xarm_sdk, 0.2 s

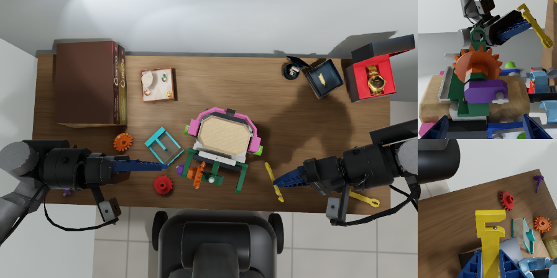R 232 -142 154, -26 83 -49, 39 56 73, 13. L 270 133 248, 0 -100 0, 2 0 -100, 59. Camera 292 5 858, 6 4 -100, 1 -100 -4
right.set_servo_cartesian([232.0, -142.4, 153.6, 123.6, -28.0, -179.8])
right.set_gripper_position(113)
left.set_servo_cartesian([270.2, 133.0, 247.9, -89.8, 1.0, 179.8])
left.set_gripper_position(496)

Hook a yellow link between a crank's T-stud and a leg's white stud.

right.set_servo_cartesian([230.0, -132.9, 152.2, 122.5, -30.5, -181.4])
right.set_gripper_position(0)
left.set_servo_cartesian([270.0, 133.0, 247.8, -89.8, 0.9, 179.8])
left.set_gripper_position(506)
